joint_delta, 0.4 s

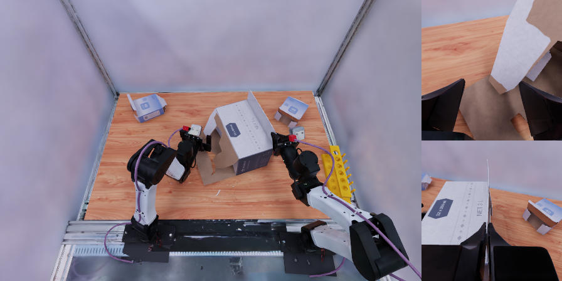R joints 22 65 23 47 2 0, 355 -169 219, 94 35 8, 35 -94 0, 2. L joints -25 116 35 76 -11 0, 441 133 68, 97 -25 -8, -25 -97 0, 87. Camera -146 34 953, 53 5 -85, 6 -100 -2

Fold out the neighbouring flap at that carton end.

R506502498510509498498 L519540580446530502499
